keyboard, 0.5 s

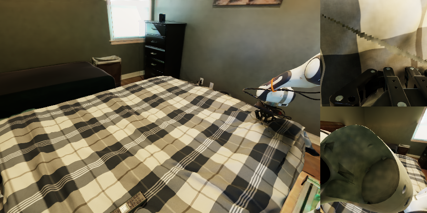R 746 640 880, -1 100 0, -62 0 78, 12. Camera 713, 2 52 86, 100 -5 0

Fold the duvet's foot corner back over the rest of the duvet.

> a30 r66 s12 x12
